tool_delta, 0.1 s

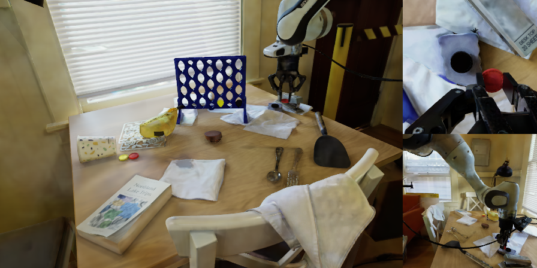R 299 380 948, 1 100 0, 92 -1 -39, 30. Camera 451, -3 48 88, 100 7 0

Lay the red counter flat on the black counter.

R508475506500500500470
